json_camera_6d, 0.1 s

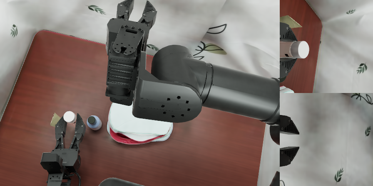R -2 -202 650, 16 -67 73, -98 -20 3, 29. L -224 84 917, -1 -81 58, 100 -1 0, 34. Camera 1018, 0 -27 -96
{"right": {"position": [-0.002, -0.202, 0.650], "rotation": [-0.131, 0.717, 0.685, -0.978, -0.205, 0.027], "gripper": 0.029}, "left": {"position": [-0.224, 0.084, 0.917], "rotation": [-0.003, -0.583, -0.813, 1.000, -0.010, 0.004], "gripper": 0.034}}

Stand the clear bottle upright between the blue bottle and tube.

{"right": {"position": [-0.002, -0.202, 0.649], "rotation": [-0.132, 0.716, 0.685, -0.978, -0.205, 0.026], "gripper": 0.030}, "left": {"position": [-0.223, 0.085, 0.920], "rotation": [-0.003, -0.583, -0.812, 1.000, -0.008, 0.003], "gripper": 0.023}}
